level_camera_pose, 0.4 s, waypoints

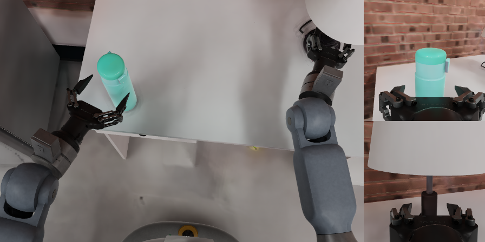R 399 847 520, 38 20 90, 92 0 -39, 71. L -168 808 347, 44 27 86, 89 0 -46, 99. Camera 967, 0 95 30, 100 0 0
R600712380538520590592500461071 L458702337544527586589500454099

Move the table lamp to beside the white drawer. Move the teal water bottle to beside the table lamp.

R603713387538520590592500462070 L461705343544527586589500455100
